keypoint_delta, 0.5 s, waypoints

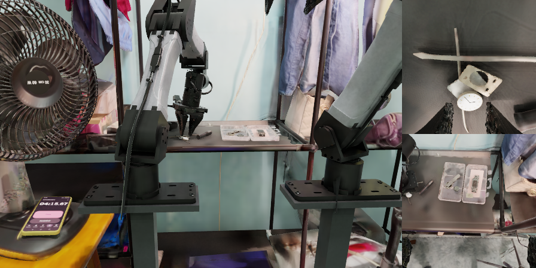R 205 -123 702, -5 72 69, 100 1 7, 94. L -49 223 874, -17 98 -5, 89 18 41, 29. Camera 251, 0 25 97, 100 0 0

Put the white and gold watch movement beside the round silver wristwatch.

R500500500500500500500500500 L500514501504502491496498489
